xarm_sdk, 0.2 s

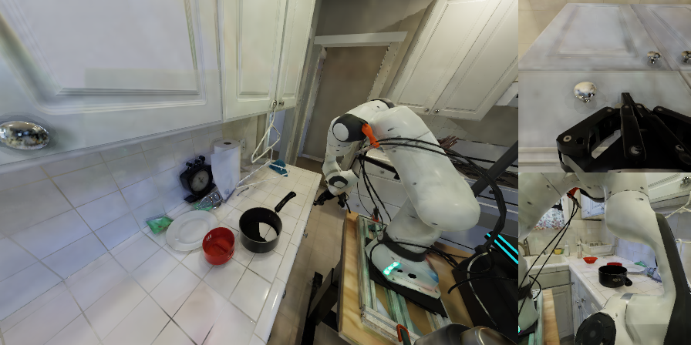R 309 -345 -120, 43 0 -90, -2 100 -1, 0. Camera 321 561 584, 39 -76 -51, -87 -49 7
arm.set_servo_cartesian([309.3, -344.9, -119.8, -179.5, 25.4, -178.4])
arm.set_gripper_position(2)

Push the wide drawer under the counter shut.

arm.set_servo_cartesian([327.0, -348.0, -127.8, -179.8, 25.7, -179.5])
arm.set_gripper_position(0)
